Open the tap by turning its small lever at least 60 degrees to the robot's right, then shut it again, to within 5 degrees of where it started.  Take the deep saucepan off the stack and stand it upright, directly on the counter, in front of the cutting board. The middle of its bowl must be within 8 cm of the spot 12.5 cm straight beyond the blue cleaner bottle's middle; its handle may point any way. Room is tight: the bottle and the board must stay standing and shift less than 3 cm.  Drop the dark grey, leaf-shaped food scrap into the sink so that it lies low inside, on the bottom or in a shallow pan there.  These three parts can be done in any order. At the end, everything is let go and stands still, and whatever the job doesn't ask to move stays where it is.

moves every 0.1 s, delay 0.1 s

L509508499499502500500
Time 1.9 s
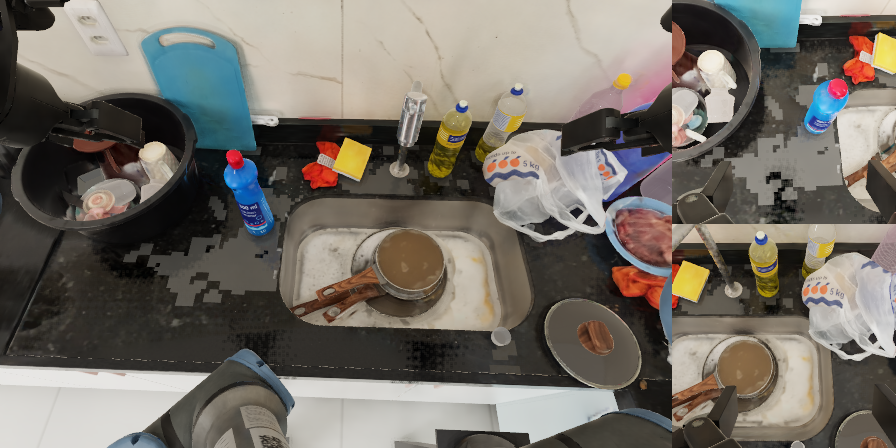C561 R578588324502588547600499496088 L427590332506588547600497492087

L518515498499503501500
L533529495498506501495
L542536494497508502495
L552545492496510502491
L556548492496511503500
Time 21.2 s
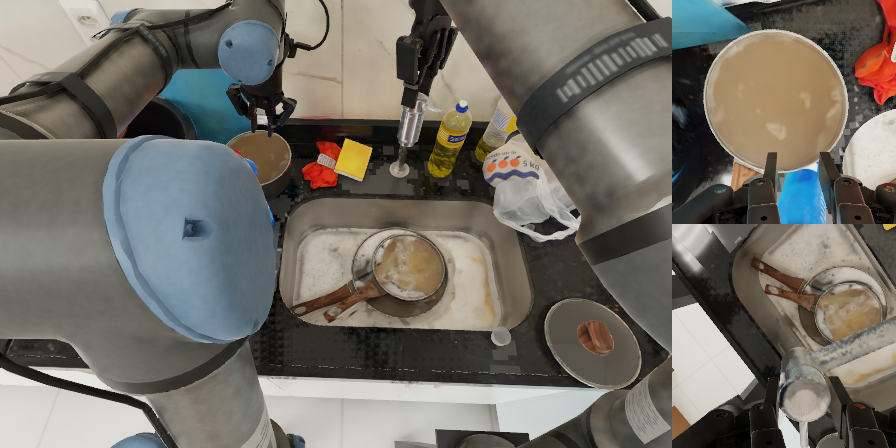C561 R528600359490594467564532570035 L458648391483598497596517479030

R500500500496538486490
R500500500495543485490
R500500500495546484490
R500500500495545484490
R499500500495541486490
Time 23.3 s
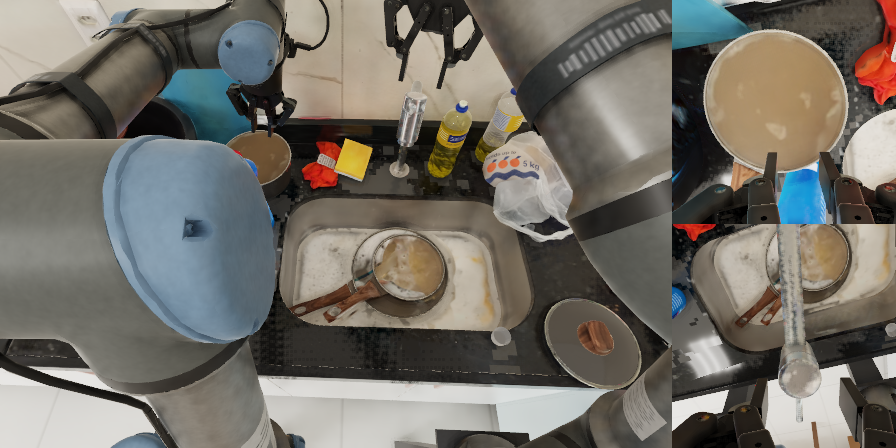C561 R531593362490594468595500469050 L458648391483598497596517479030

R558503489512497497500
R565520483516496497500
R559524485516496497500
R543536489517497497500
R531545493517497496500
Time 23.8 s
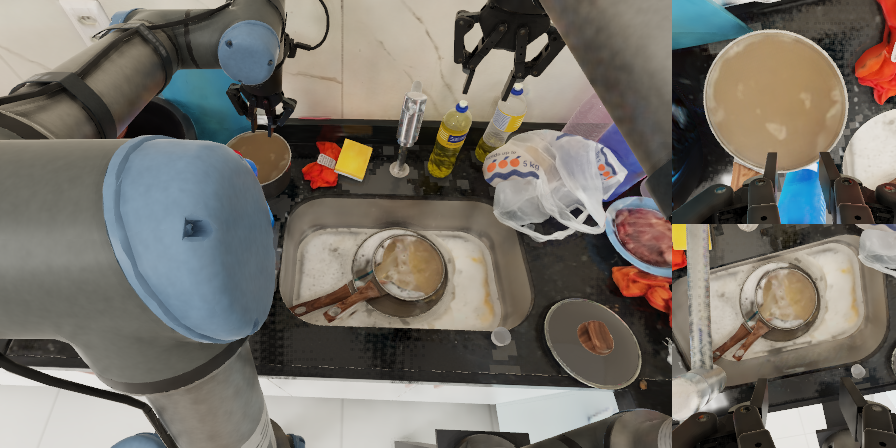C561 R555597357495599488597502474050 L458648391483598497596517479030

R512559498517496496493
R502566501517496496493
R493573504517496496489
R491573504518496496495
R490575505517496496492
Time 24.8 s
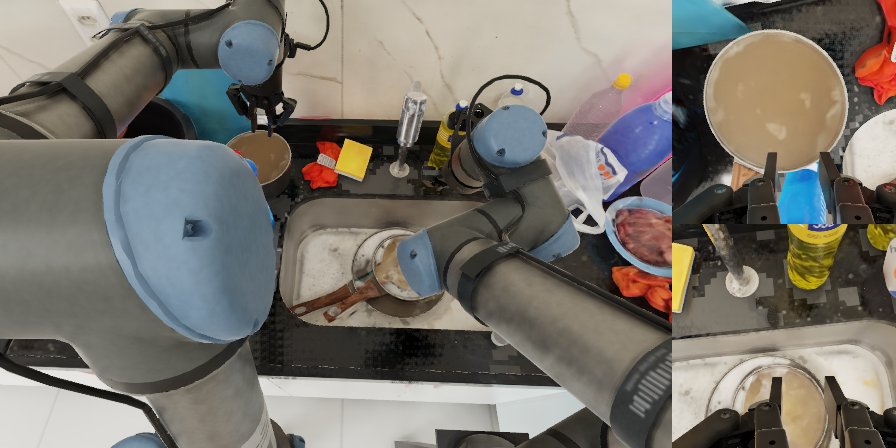C561 R554659360504590543599501487030 L458648391483598497596517479030

R493552521507496498500
R493546524505497498500
R493539529503497499500
R494535532502497500500
R495527527501497500500
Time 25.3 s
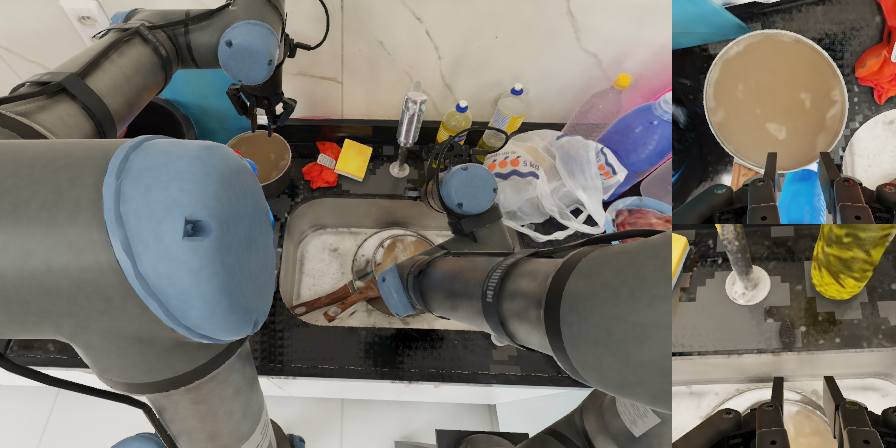C561 R550681371504585553600500493029 L458648391483598497596517479030

R497521521
R499511510
R500505505
hold
hold
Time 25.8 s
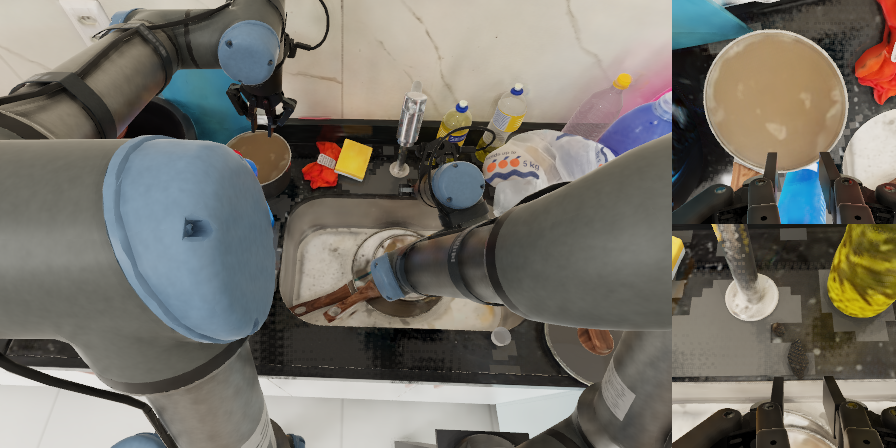C561 R549688378503585553600500495029 L458648391483598497596517479030

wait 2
R500505505
R500509510
R500512514
R500512514
R500510512
R501508510
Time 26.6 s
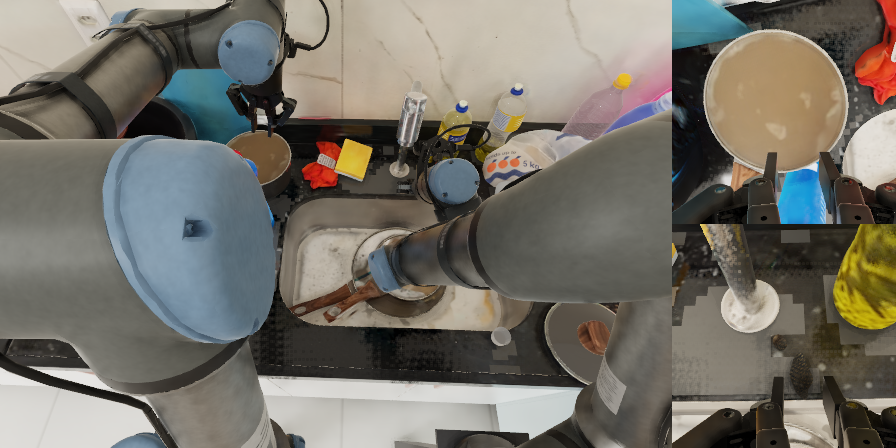C561 R549692382503585553600500495029 L458648391483598497596517479030

R501506507
R501506507
R500506506
R500505507
R500503504500499500471
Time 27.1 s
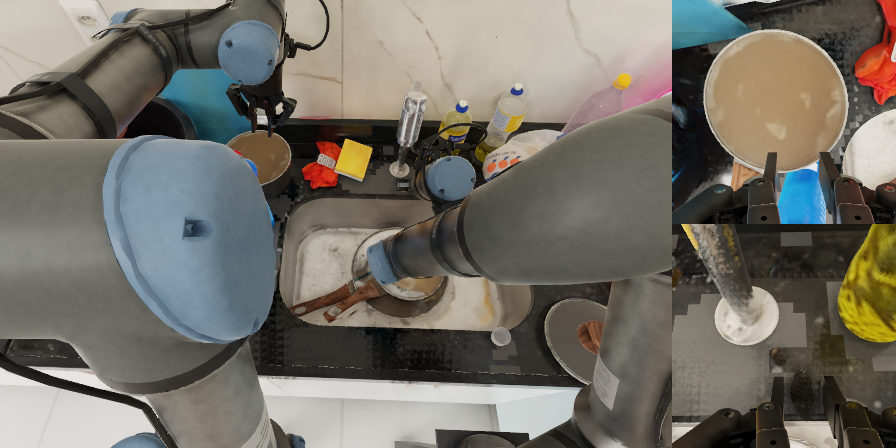C561 R549695386503585553600500495029 L458648391483598497596516479030

R501501502500499500471
R501501499499499500474
R500501499500500500484
R500501499500500500484
R500501500500500500484
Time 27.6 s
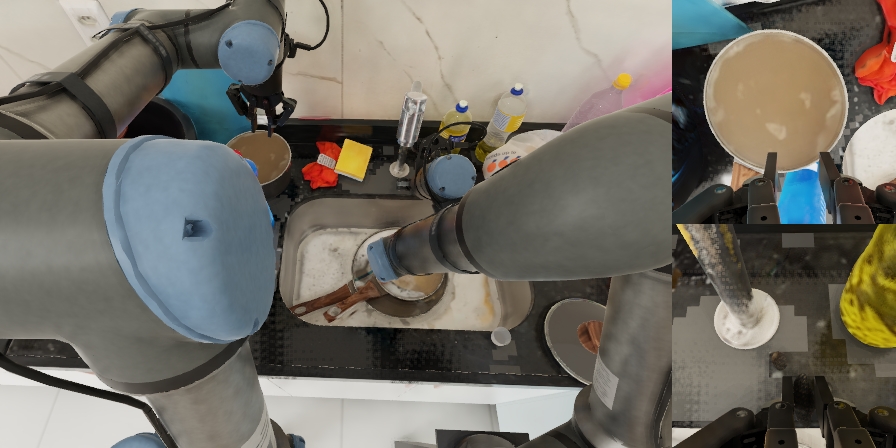C561 R549695387502585553600500496017 L458648391483598497596516479030

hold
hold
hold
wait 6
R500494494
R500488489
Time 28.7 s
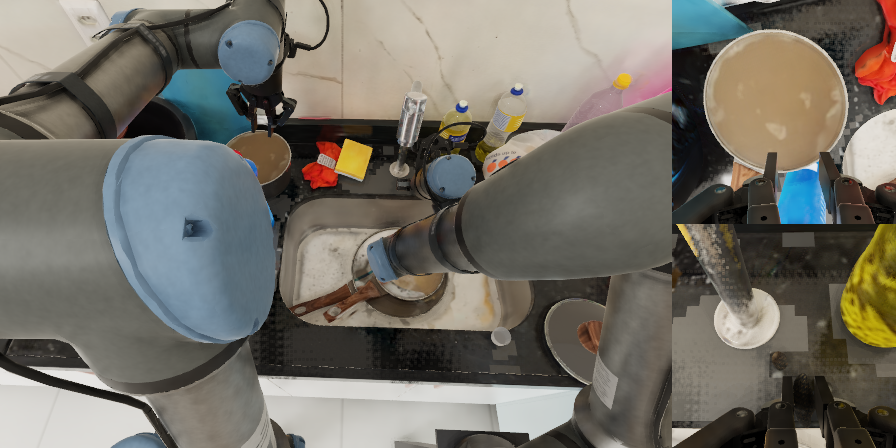C561 R549695387502585553600500496017 L458648391483598497596516479030

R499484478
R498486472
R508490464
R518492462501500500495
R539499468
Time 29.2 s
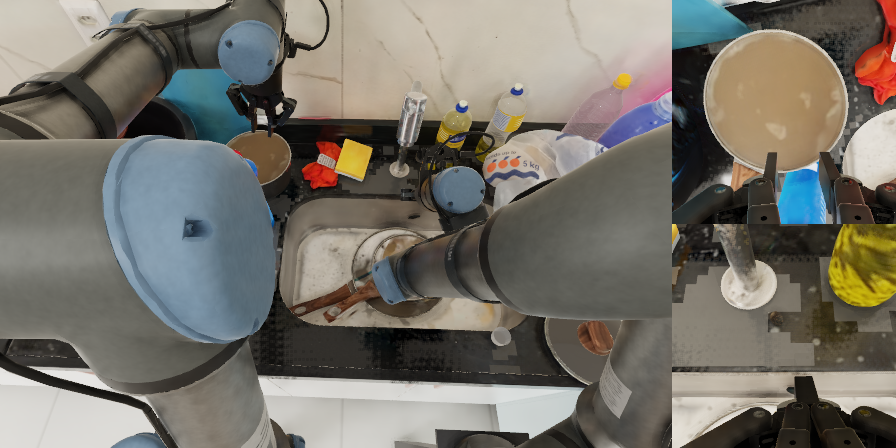C561 R551691374502585553600500496000 L458648391483598497596516479030

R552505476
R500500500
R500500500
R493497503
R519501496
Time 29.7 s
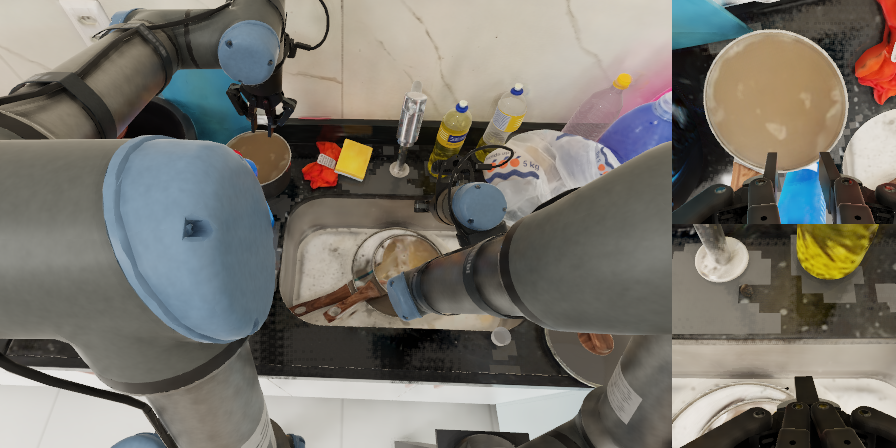C561 R559691368502585553600500496000 L458648391483598497596516479030

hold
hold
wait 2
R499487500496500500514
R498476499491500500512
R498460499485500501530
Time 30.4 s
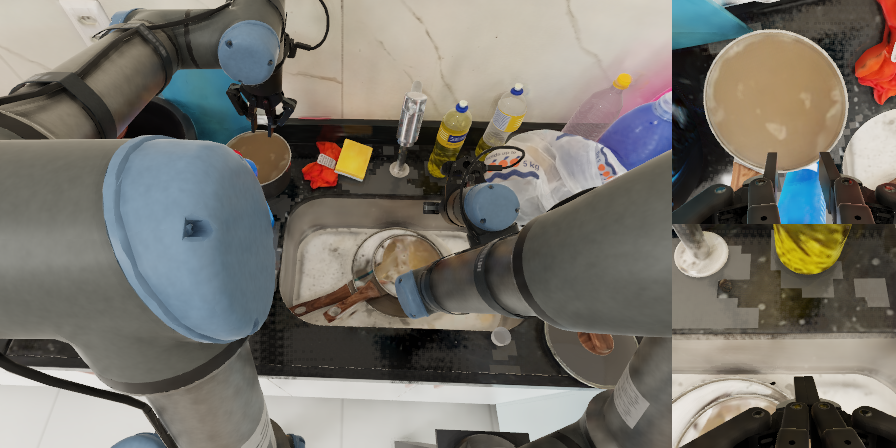C561 R561689367502586550600499496007 L458648391483598497596516479030

R499455498483500501518
R499459498485500501527
R499469498489500501513
R499485499494500501508
R500493500
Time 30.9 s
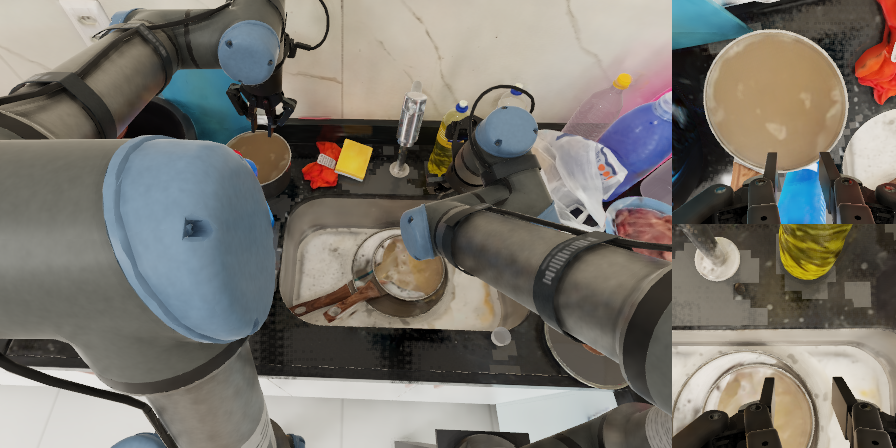C561 R560673366501595530600500496040 L458648391483598497596516479030

hold
hold
hold
hold
hold
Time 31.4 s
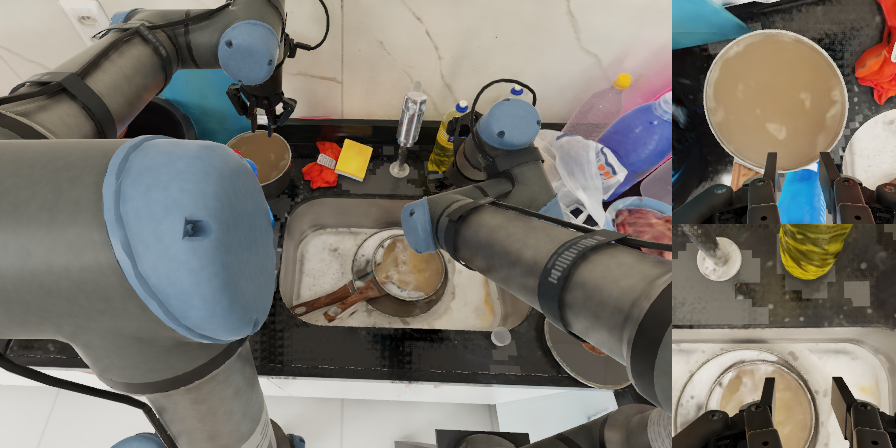C561 R560672366501596529600500496040 L458648391483598497596516479030

hold
hold
hold
hold
hold
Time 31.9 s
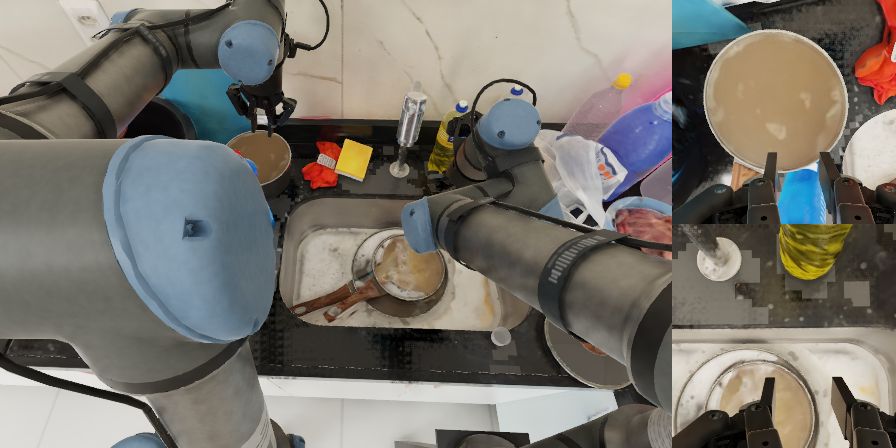C561 R560672366501596529600500496040 L458648391483598497596516479030

hold
hold
hold
hold
hold
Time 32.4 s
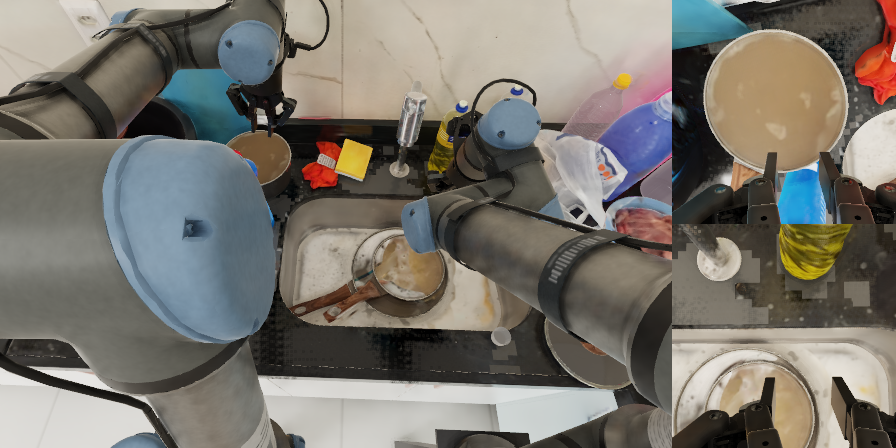C561 R560672366501596529600500496040 L458648391483598497596516479030

done
